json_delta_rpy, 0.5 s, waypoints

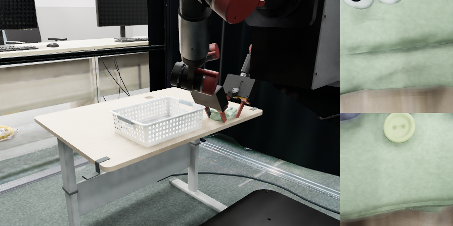R 398 -213 15, -1 51 -86, 100 2 0, 70. L 396 -124 17, 0 -50 -87, -100 0 0, 68. Camera -355 791 420, 71 -63 -32, -66 -75 0

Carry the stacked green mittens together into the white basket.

{"right": {"position": {"x": -0.1, "y": -0.4, "z": 0.0}, "rotation": {"roll": 0.8, "pitch": -0.2, "yaw": -0.1}, "grip": 0.21}, "left": {"position": {"x": 0.4, "y": -0.5, "z": 0.2}, "rotation": {"roll": -0.3, "pitch": 0.3, "yaw": 0.1}, "grip": 0.27}}
